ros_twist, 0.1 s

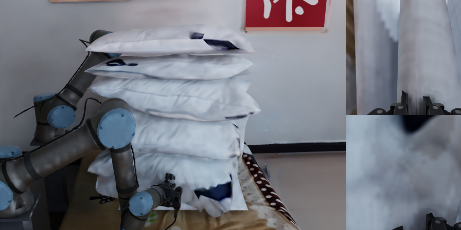R 610 -166 117, 50 81 -30, -12 -28 -95, 26. L 598 277 152, 16 -96 -23, -9 -25 96, 20. Camera 487 -1535 950, 7 93 -35, 100 -8 0

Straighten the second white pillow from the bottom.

right_twist: {linear: {x: 0.003, y: 0.001, z: 0.054}, angular: {x: 0.00, y: 0.00, z: 0.00}}
right_gripper: {position: 0.000}
left_twist: {linear: {x: -0.002, y: -0.002, z: 0.057}, angular: {x: 0.00, y: 0.00, z: 0.00}}
left_gripper: {position: 0.000}
